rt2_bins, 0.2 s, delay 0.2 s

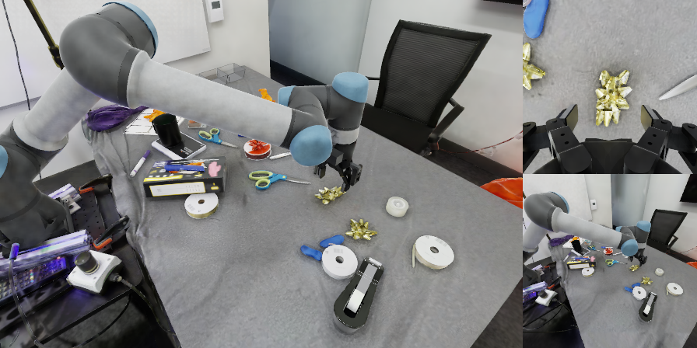R 732 -369 71, -1 0 -100, -11 99 0, 72. Camera 271 -718 617, 39 62 -68, 82 -57 -5

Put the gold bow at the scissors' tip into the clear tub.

0 128 128 123 128 128 128 39
